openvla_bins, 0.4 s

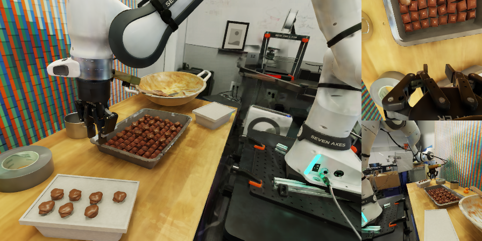R -229 45 544, -14 89 44, 84 34 -42, 38. Camera 417, 11 -89 -44

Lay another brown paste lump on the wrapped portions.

118 160 58 125 160 143 115
